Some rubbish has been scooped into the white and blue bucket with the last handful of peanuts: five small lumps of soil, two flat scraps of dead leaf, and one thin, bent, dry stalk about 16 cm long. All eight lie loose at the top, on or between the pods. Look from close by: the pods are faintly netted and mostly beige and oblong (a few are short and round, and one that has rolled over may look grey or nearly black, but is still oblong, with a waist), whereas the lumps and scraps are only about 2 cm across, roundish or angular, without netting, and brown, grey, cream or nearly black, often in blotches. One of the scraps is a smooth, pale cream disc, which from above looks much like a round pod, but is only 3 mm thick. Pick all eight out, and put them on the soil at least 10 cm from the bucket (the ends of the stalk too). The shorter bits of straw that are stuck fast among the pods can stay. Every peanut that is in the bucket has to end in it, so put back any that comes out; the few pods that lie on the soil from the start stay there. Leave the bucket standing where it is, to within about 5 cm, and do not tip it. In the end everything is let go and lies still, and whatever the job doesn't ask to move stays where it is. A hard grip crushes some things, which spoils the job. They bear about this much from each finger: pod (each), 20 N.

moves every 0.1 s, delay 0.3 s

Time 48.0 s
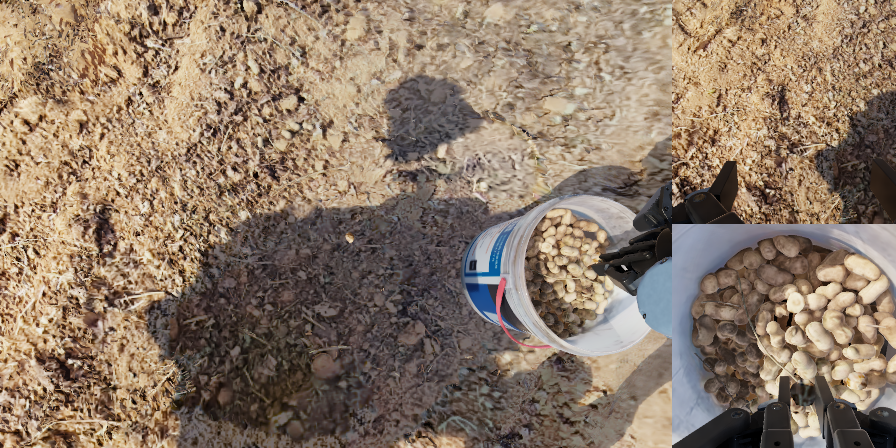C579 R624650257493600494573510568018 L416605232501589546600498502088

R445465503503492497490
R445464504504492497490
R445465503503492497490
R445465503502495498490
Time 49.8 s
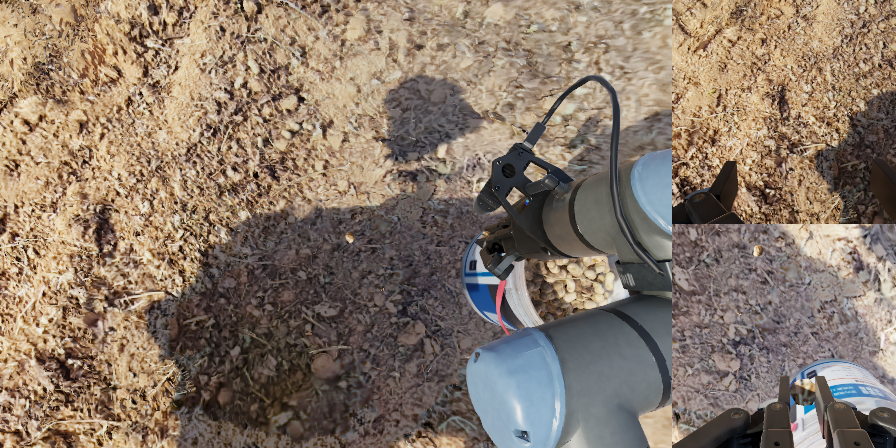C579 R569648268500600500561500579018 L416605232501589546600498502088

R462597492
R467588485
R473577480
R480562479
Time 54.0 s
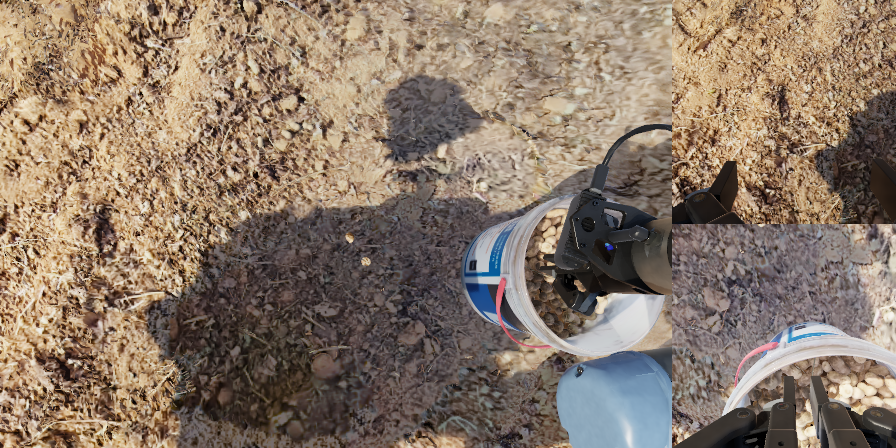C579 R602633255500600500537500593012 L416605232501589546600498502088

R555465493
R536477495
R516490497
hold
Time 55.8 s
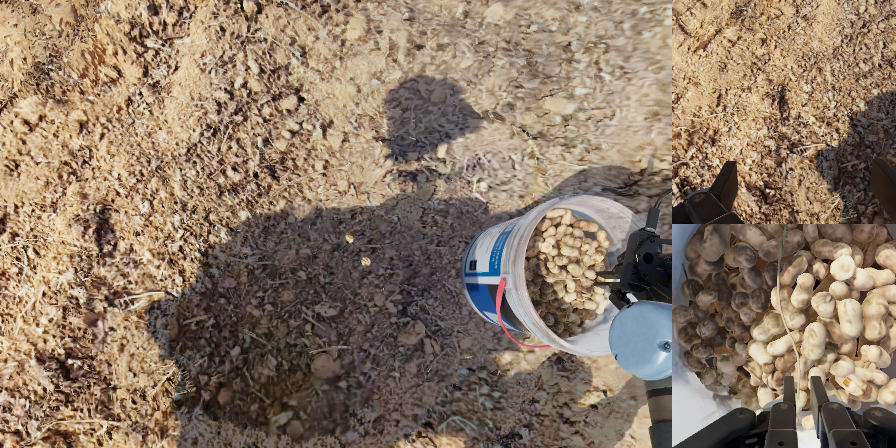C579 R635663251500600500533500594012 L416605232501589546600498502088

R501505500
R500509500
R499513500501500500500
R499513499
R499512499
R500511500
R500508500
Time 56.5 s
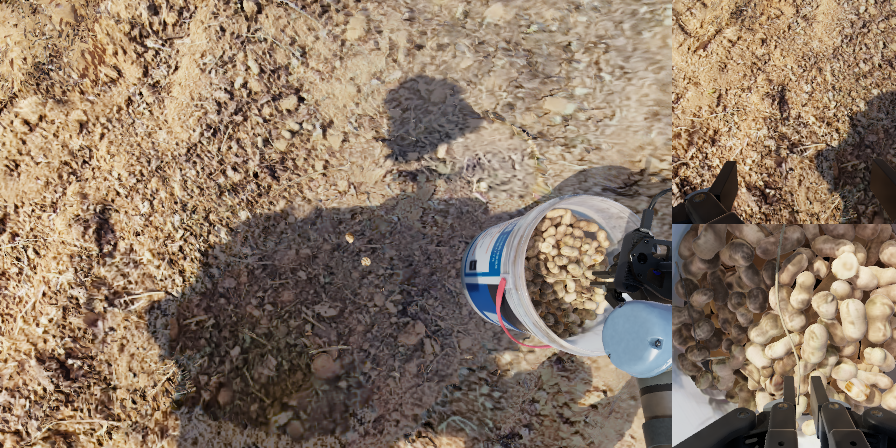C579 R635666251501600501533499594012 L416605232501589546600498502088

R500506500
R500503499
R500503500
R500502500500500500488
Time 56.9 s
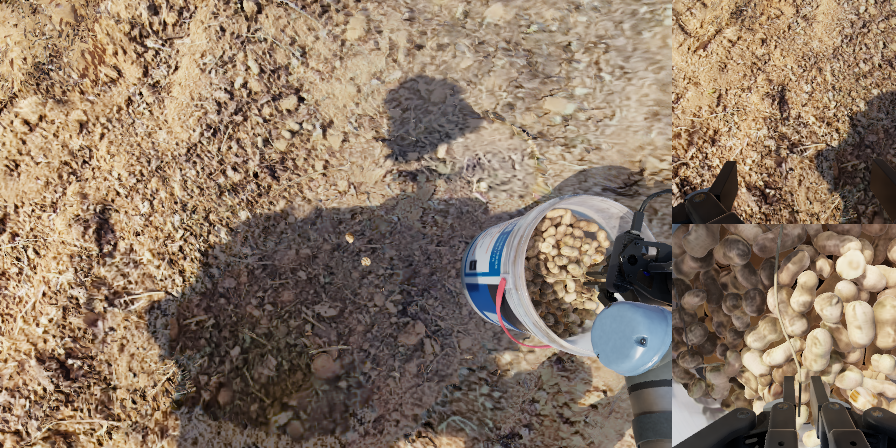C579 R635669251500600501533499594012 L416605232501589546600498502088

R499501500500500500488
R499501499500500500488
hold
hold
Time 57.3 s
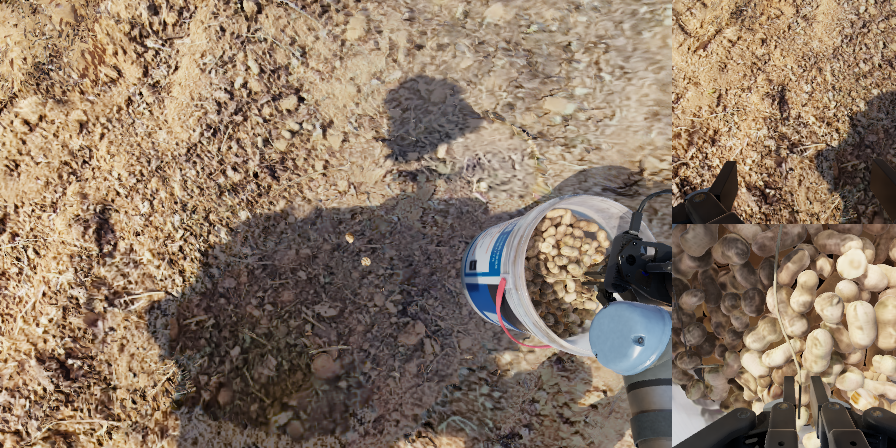C579 R635670251500600501533499594002 L416605232501589546600498502088

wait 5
R500498500
R500496500
R500491500
R500487501
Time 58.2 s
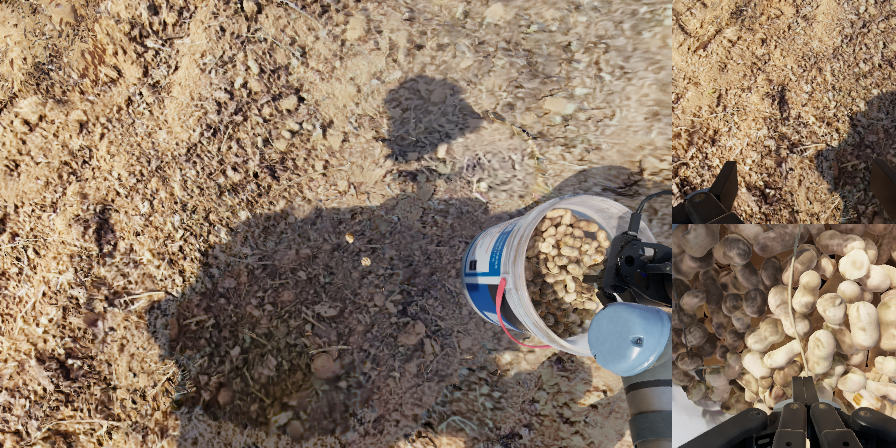C579 R635670251501600501533499594001 L416605232501589546600498502088

R500480501
R500475500
R496465503
R492459505
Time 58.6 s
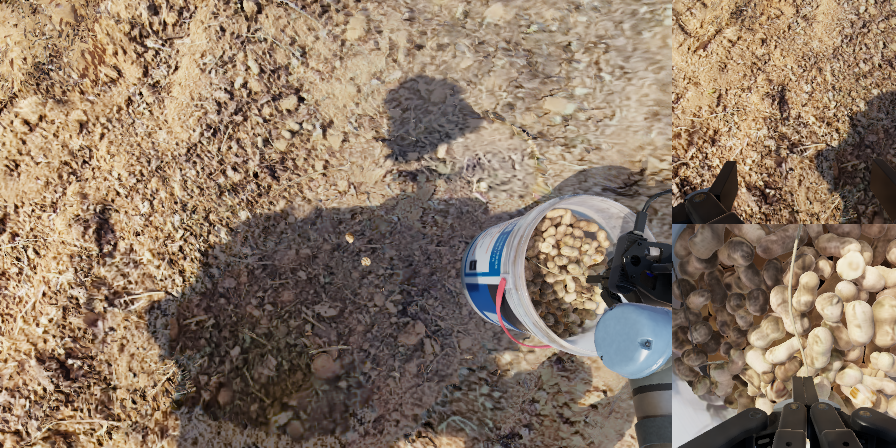C579 R635666251500600500533499594001 L416605232501589546600498502088

R481452514500497502499
R474451518501495504499
R465452525501493506499
R463456526502493506499
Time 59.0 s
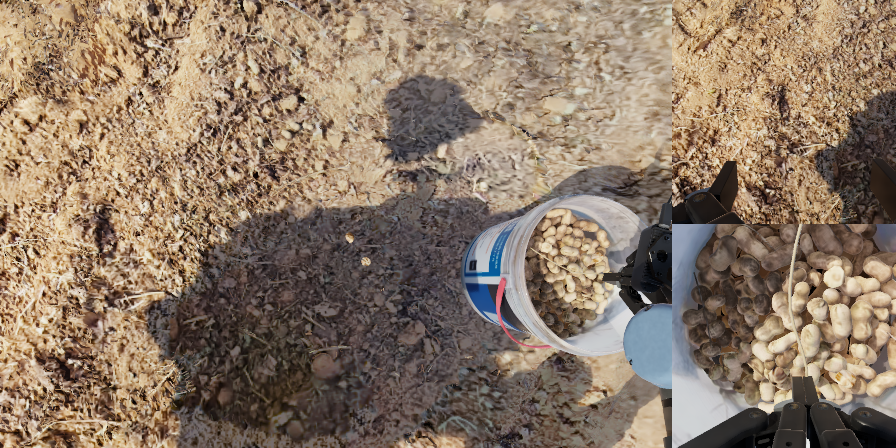C579 R632652252500600500533500594001 L416605232501589546600498502087

R460459530501493506499
R459463531501493505499
R458465532501493505499
R458466533501493505499
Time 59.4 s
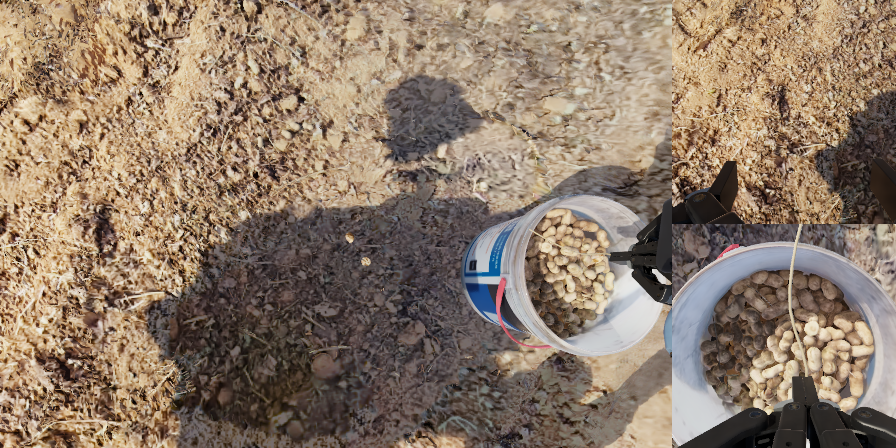C579 R619635261493600502524500597001 L416605232501589546600498502087

R458467533501496504499
R457467534
R472480521
R488491510
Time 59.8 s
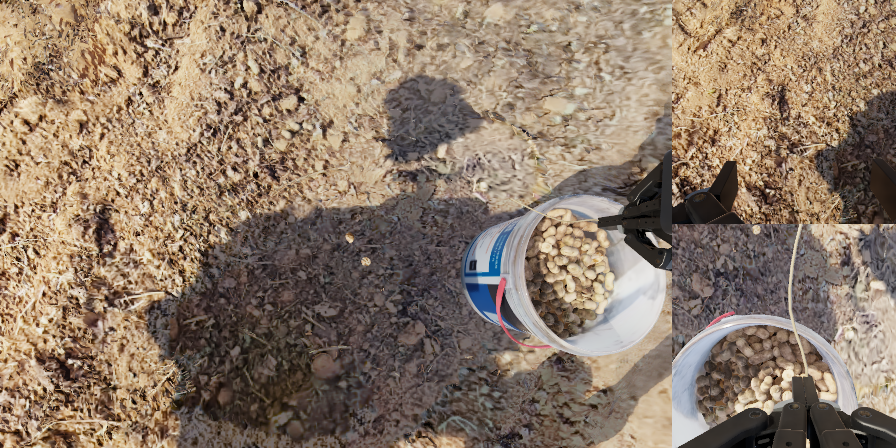C579 R604623273487599502516500599001 L416605232501589546600498502087

hold
hold
hold
R499506505
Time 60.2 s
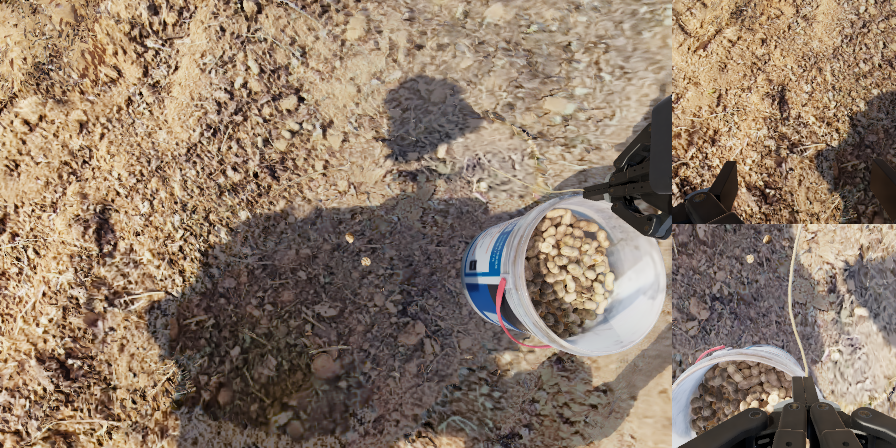C579 R597618278486599503517500599001 L416605232501589546600498502087

R493522517
R484546534
R474571547
R466591554
R459606553
R454617548
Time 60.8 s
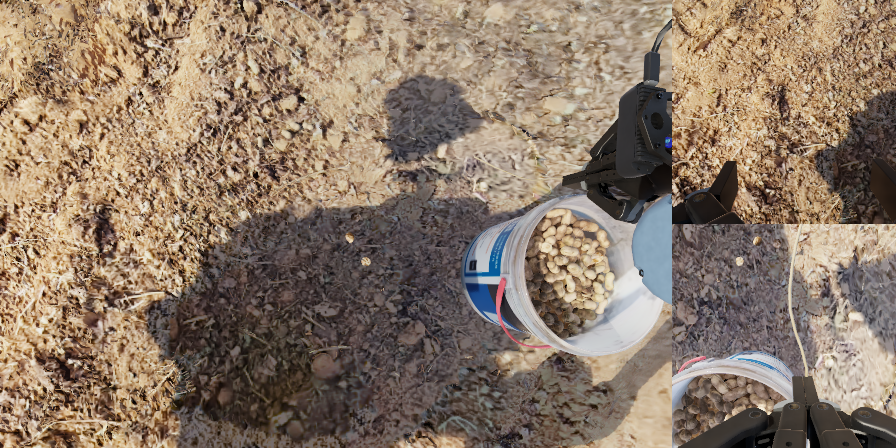C579 R592631288486599503517499599001 L416605232501589546600498502087

R452620537
R452617526
R456607515
R462592507
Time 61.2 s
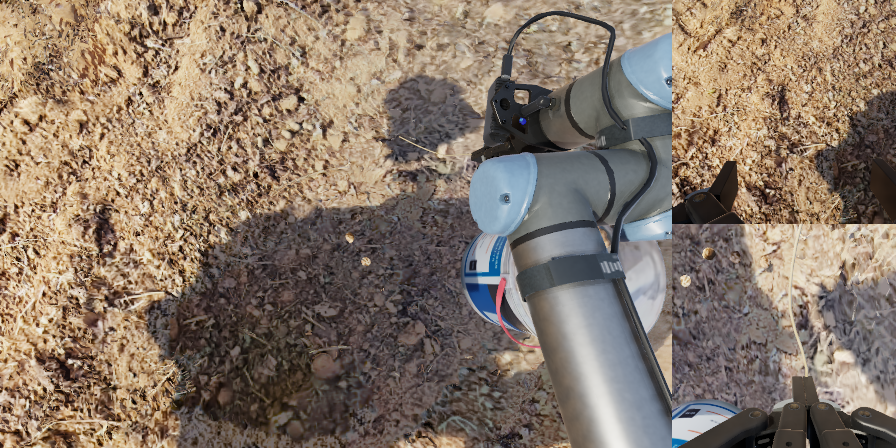C579 R577670305486599503517499599001 L416605232501589546600498502087

R472572501
R482545498
R492521498
R497506499
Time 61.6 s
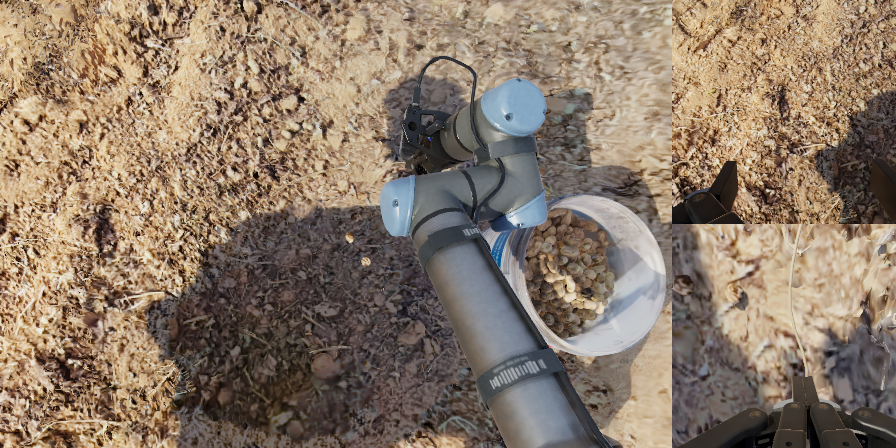C579 R562704309486599503517500599001 L416605232501589546600498502087

hold
hold
hold
hold
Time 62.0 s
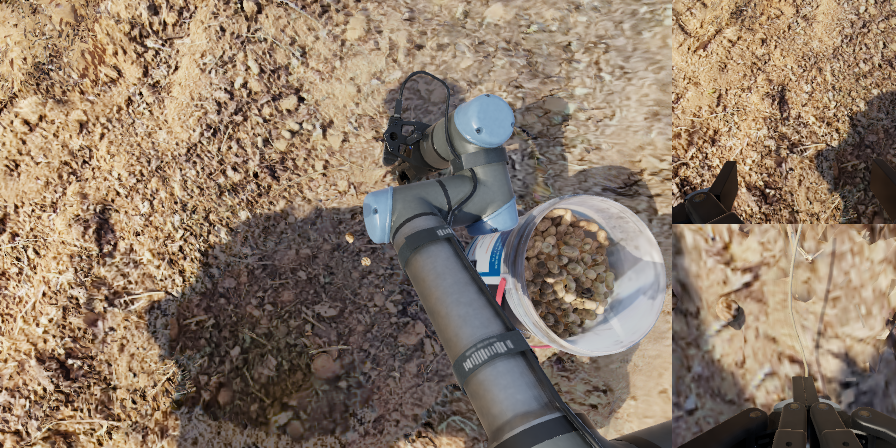C579 R560710309486599503517500599001 L416605232501589546600498502087

R500506500
R500511500
R500512500
R500509499
R501505499500500500526
R501504499500500500526
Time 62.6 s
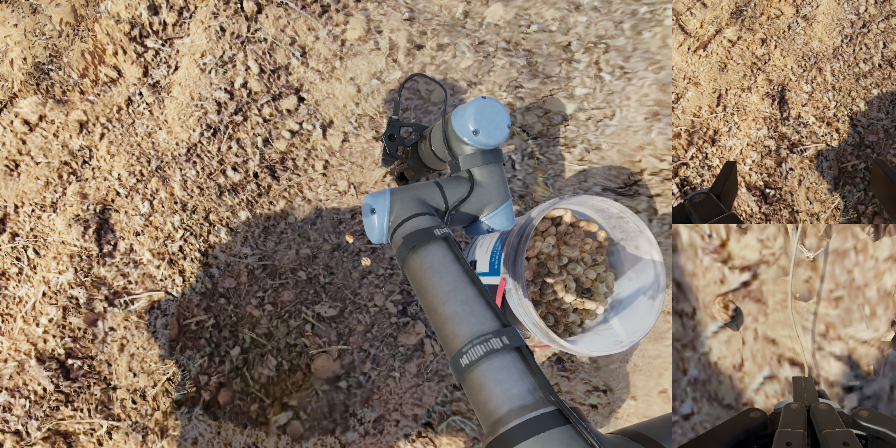C579 R560713309486599503517500599001 L416605232501589546600498502087

R500500500500500500526
R500499500500500500514
R500492500
R500486501
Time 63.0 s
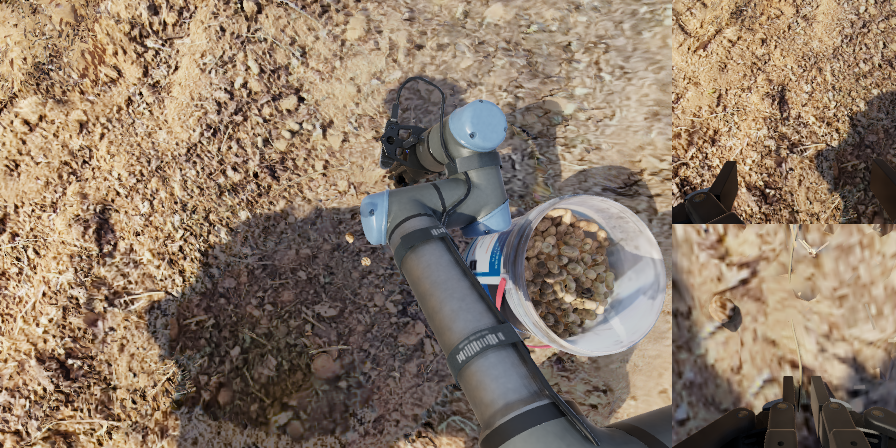C579 R560714309486599503517500599025 L416605232501589546600498502087

R501472500
R502463500
R510449493500502499500
R518442487500504498500
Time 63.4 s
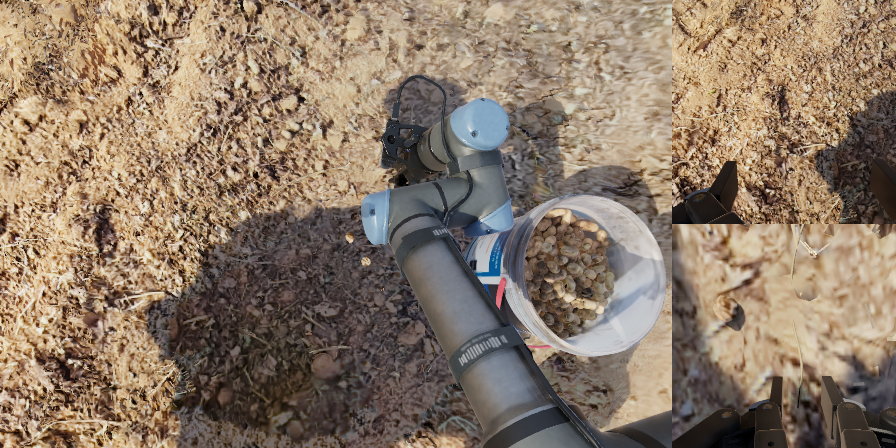C579 R560711308486599502517500599027 L416605232501589546600498502087

R527439478499506498500
R531442474499507498500
R534445472499507498500
R533445473500506497500
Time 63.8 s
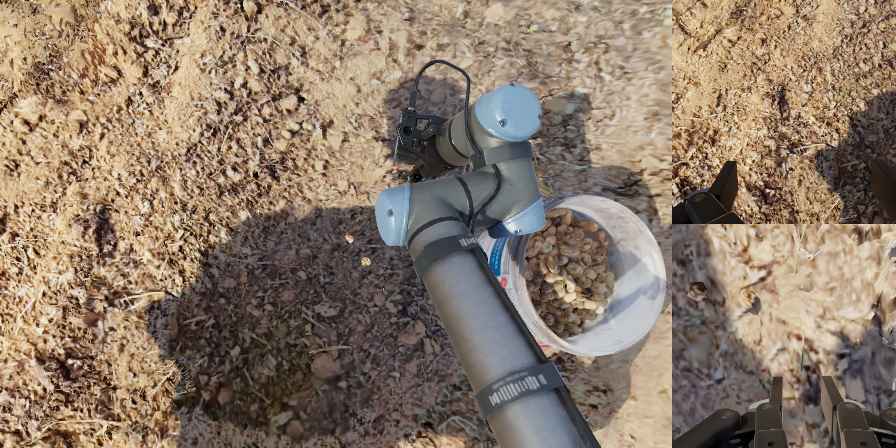C579 R565692304488599502520500598027 L416605232501589546600498502087

R533445473500506497500
R532445473500506498500
R533445473499507498500
R532444473500506498500
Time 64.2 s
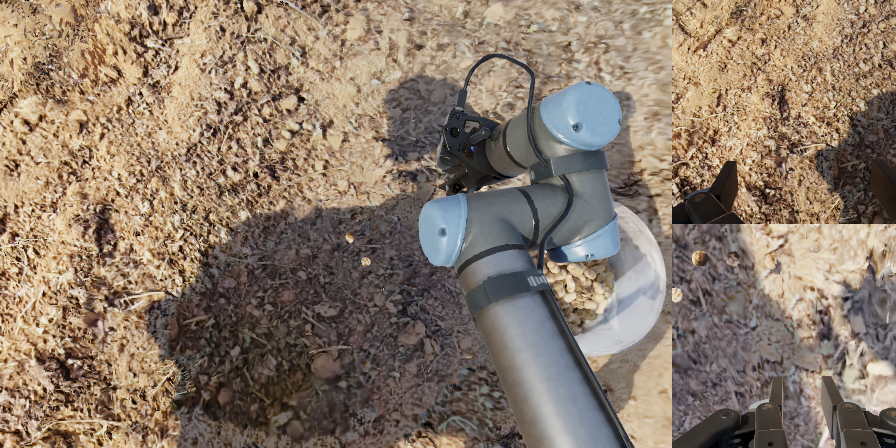C579 R577672295492600502528501596027 L416605232501589546600498502087

R534446472500506497500
R535448470500506498500
R538452468499507498500
R540454467500507498500
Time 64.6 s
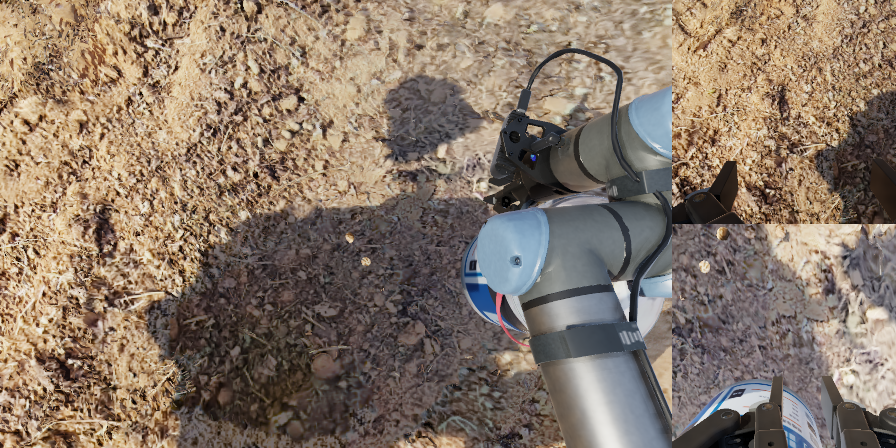C579 R589653285494600502535500594027 L416605232501589546600498502087

R542457465500506497500
R543458464500506497500
R544460463499506498500
R544461463499506498500
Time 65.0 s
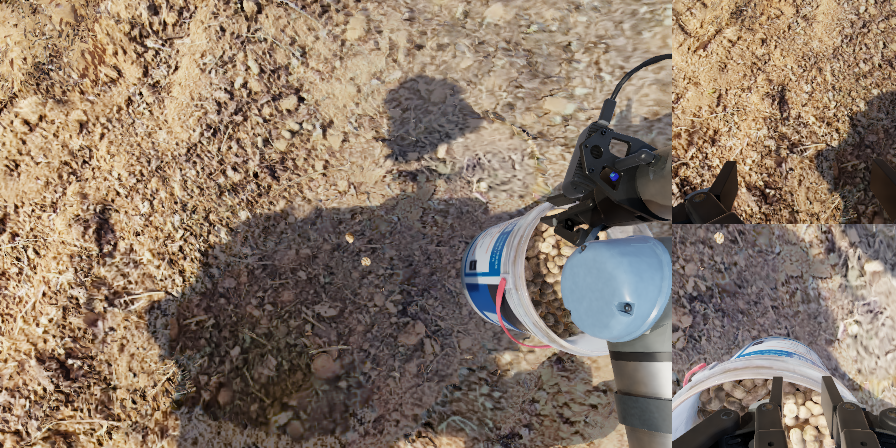C579 R603637273497600501543500590027 L416605232501589546600498502087

R544462462500504499500
R544462462
R529475475
R513488489
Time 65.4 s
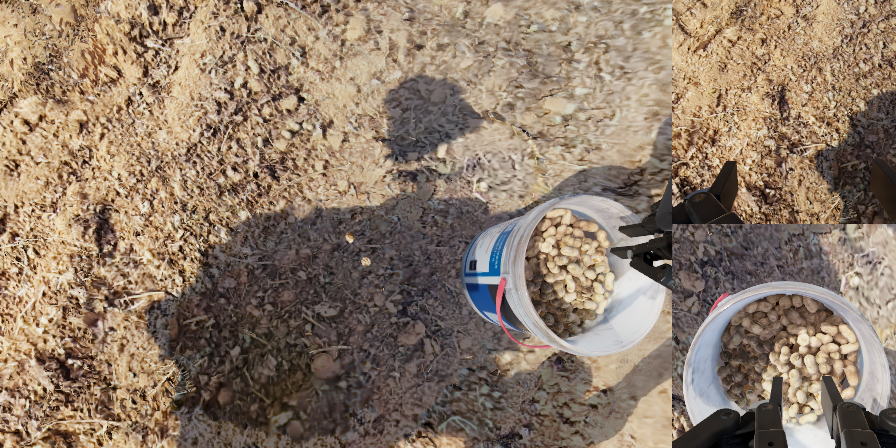C579 R619624260500600500549500587027 L416605232501589546600498502087

hold
hold
hold
R501506500
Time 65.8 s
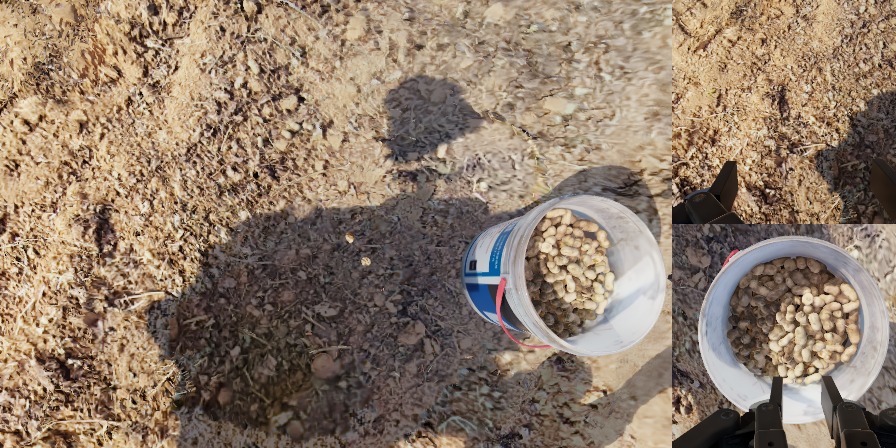C579 R626618254500600500549500587027 L416605232501589546600498502087

R507524501
R514550500
R520572496
R521585489
R520588481
R517581476
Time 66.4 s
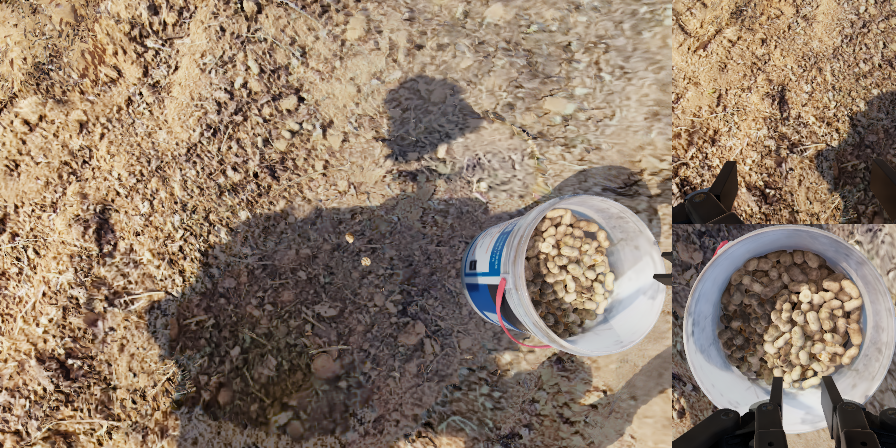C579 R630632254500600501549499587027 L416605232501589546600498502087

R513566476
R508543483
R504520492
R501505498
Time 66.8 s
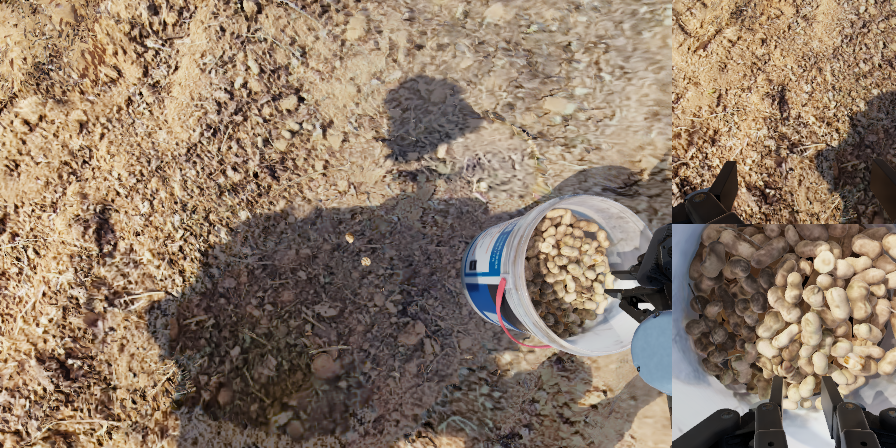C579 R636661247500600501549499587027 L416605232501589546600498502087

hold
hold
hold
R500505500
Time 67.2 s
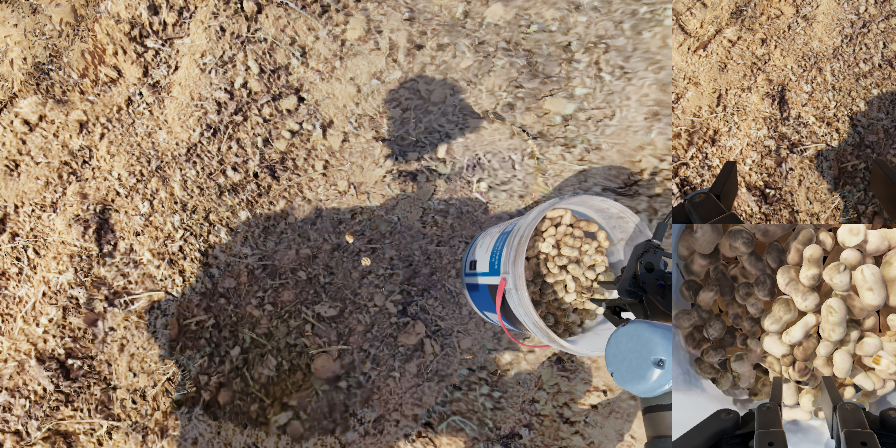C579 R637666245500600501549499587027 L416605232501589546600498502087

R500510500
R500514500
R500514500
R500512500
R500510500
R500507500
R500505500
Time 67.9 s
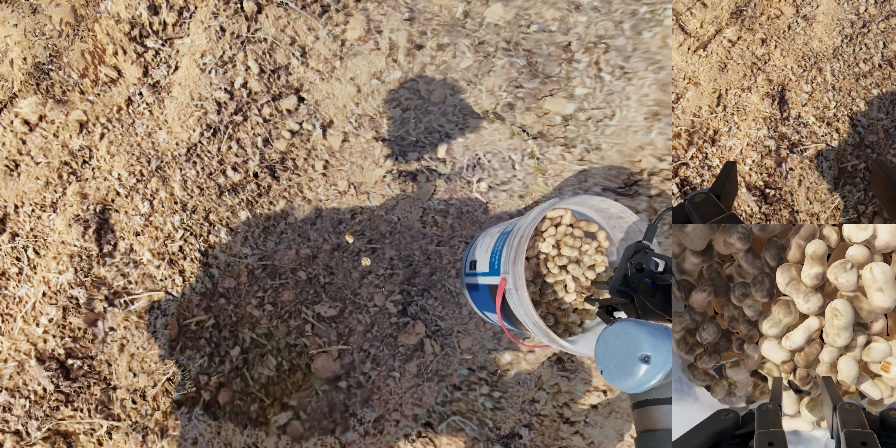C579 R637671245500600501549499587027 L416605232501589546600498502087

R500503500
R500502500
R500502499500500500482
R500501500500500500482
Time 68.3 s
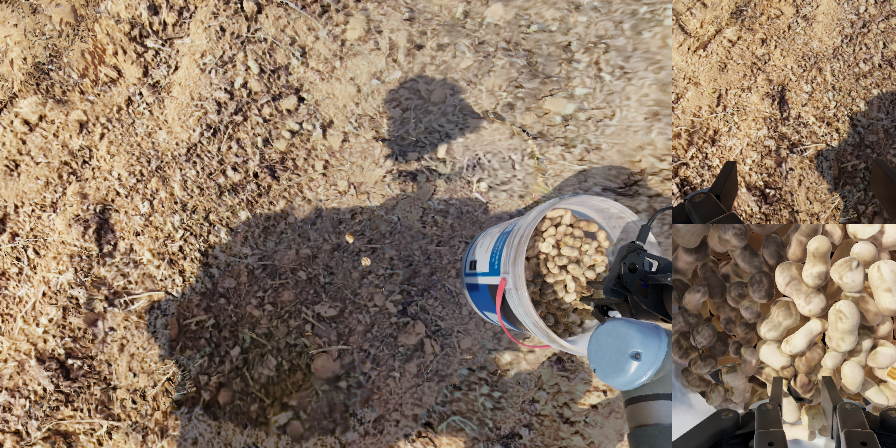C579 R637673245500600501549499587027 L416605232501589546600498502087

R500501500500500500483
R500500500500500500490
R500500500500500500490
R500500500500500500490
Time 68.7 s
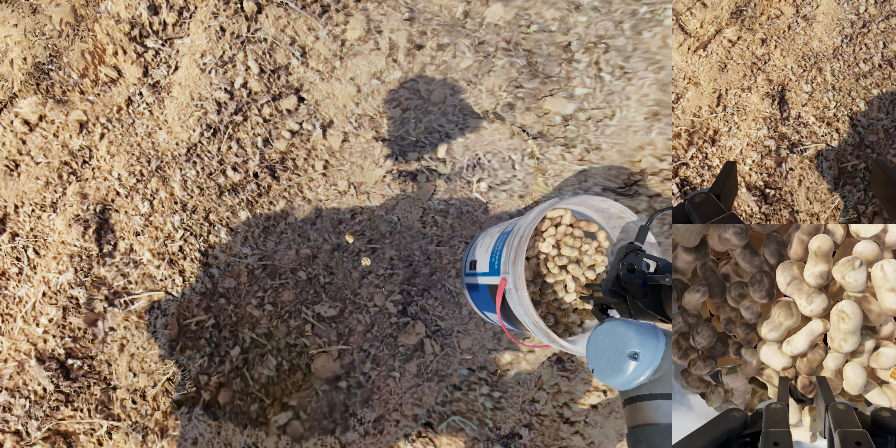C579 R637673245500600501549500587019 L416605232501589546600498502087

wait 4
R501497500
R501494499
R503487499
R503481498
R502469499500496499490
R499461500500492500490
R482455509500489500490
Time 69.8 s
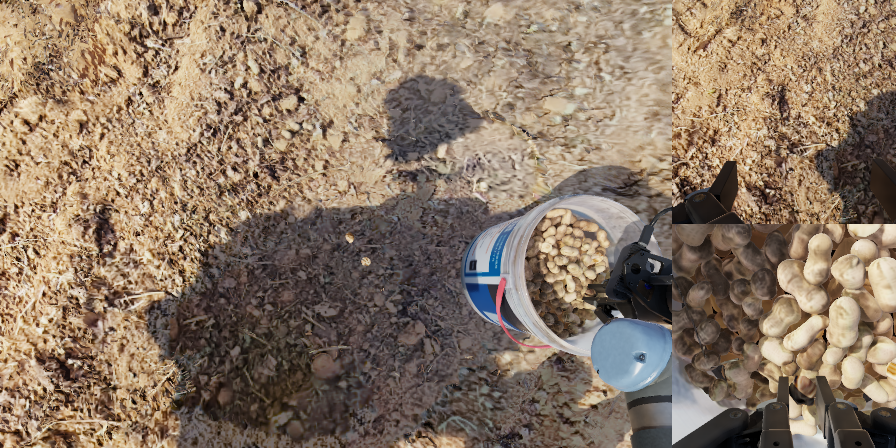C579 R638670244500600500549500587019 L416605232501589546600498502087

R465456517500489500490
R450458523500488500490
R448461523500488500490
R446463523500488500490
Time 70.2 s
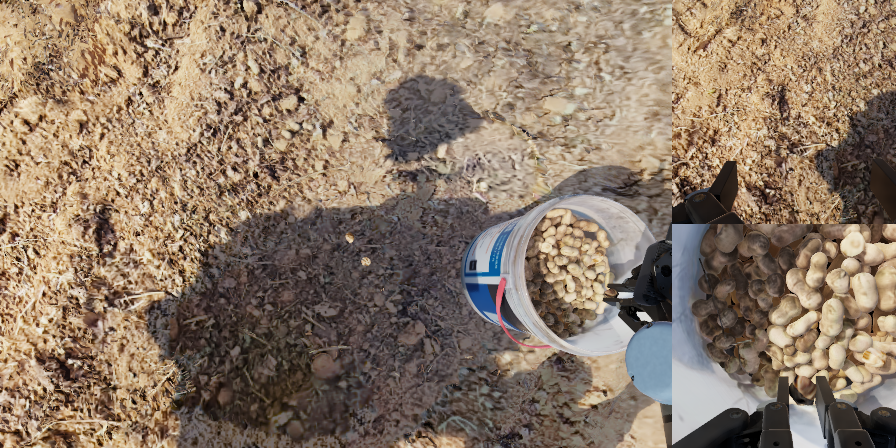C579 R632656247500600500539500592019 L416605232501589546600498502087

R446463522500489500490
R446462521500489500490
R446462520500489500490
R445463520501493500490
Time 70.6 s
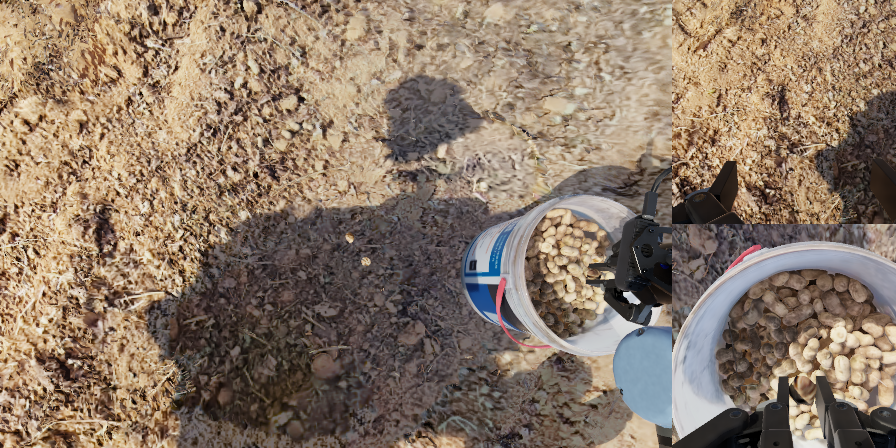C579 R613642255500600500525500597019 L416605232501589546600498502087

R445463521501497500490
R465477513
R484490506
hold
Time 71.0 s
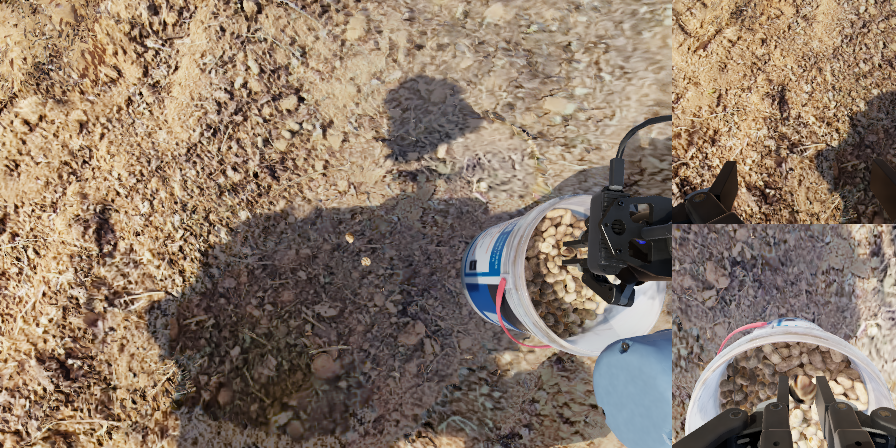C579 R594629262500600500516500599019 L416605232501589546600498502087

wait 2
R498506503
R490521512
R478544524
R466568533
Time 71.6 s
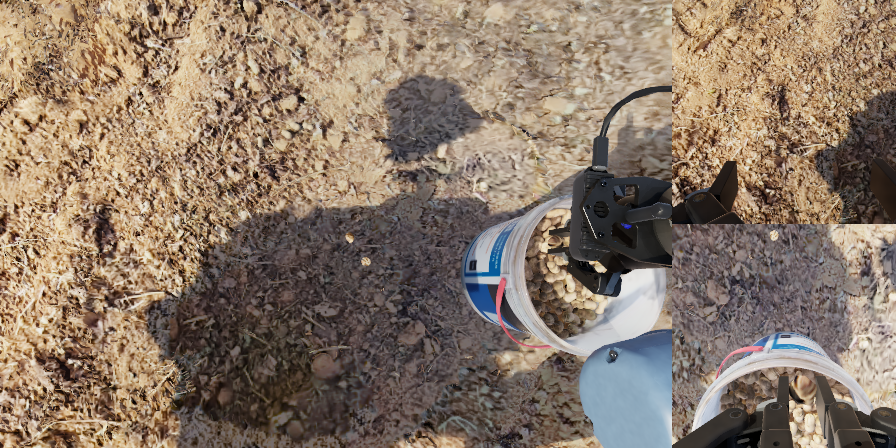C579 R589627264500600500516500599019 L416605232501589546600498502087

R457586535
R450599530
R446606522
R446608511
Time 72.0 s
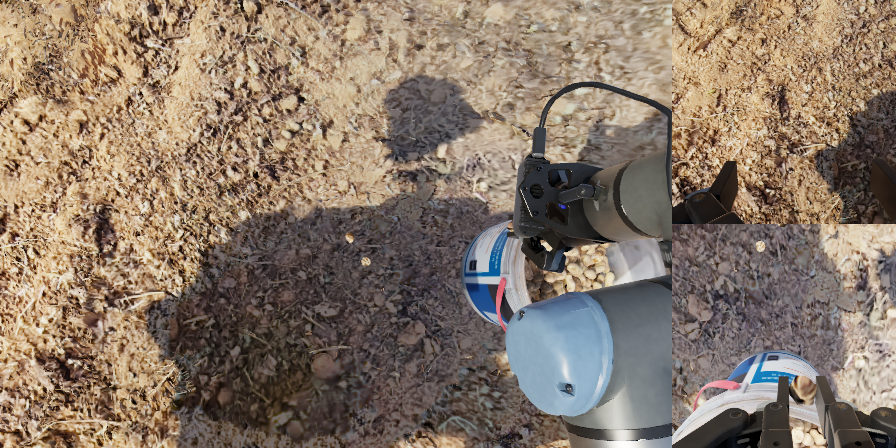C579 R580647273500600501516499599019 L416605232501589546600498502087

R450603501
R457593492
R465578487
R474559486
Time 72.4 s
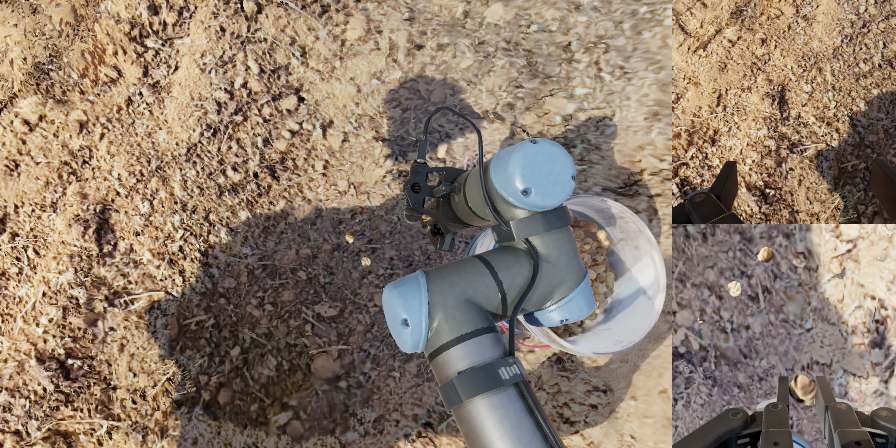C579 R560685279500600501516499599019 L416605232501589546600498502087

R484537489
R493516495
R498505498
hold
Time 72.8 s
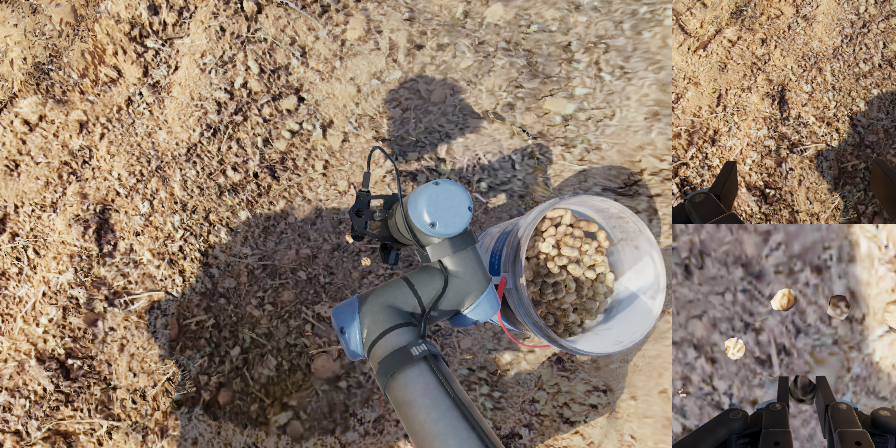C579 R550708274500600500516500599019 L416605232501589546600498502087

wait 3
R500506500
R500511500
R500512500
R500509500
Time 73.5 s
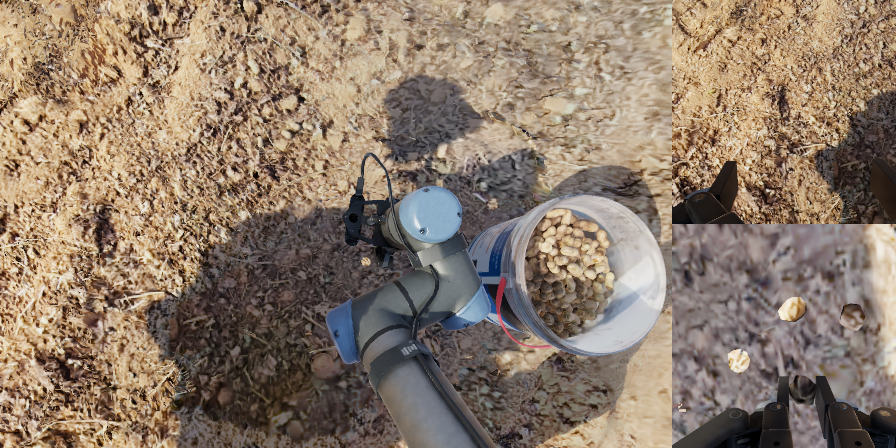C579 R550710274500600500516500599019 L416605232501589546600498502087

R500505500500500500514
R500503500500500500508
R500500500500500500508
R500499500
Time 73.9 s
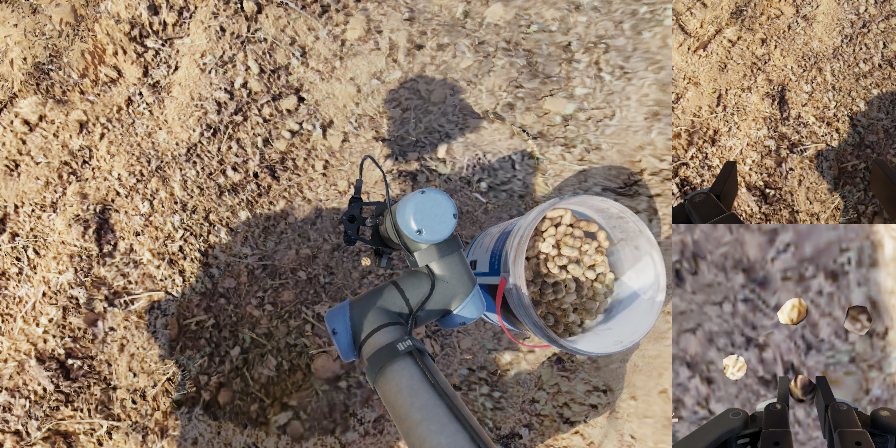C579 R550713274500600500516500599019 L416605232501589546600498502087

R500493500
R500486500
R501472501
R502464501
